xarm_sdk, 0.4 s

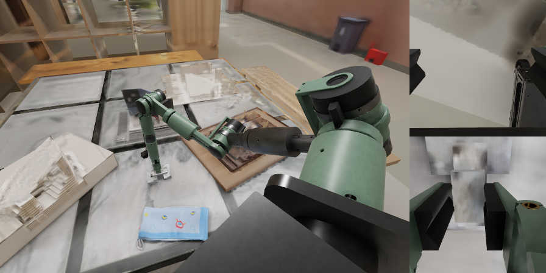R 673 -295 59, 0 -1 -100, 90 -44 0, 24. L 495 442 172, -1 -1 -100, -1 -100 1, 75. Base. Head -44 40. Camera 87 -40 757, 55 -53 -65, -69 -72 0
right.set_servo_cartesian([673.0, -295.1, 58.9, 179.9, 0.5, 63.7])
right.set_gripper_position(266)
left.set_servo_cartesian([495.5, 441.5, 171.7, 179.3, 0.3, -0.8])
left.set_gripper_position(850)
base.move(0.0, 0.0, 0.0)
head.move(-43.7, 40.4)

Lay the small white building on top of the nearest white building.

right.set_servo_cartesian([674.4, -293.6, 55.1, 179.7, 0.3, 63.8])
right.set_gripper_position(0)
head.move(-43.5, 40.4)
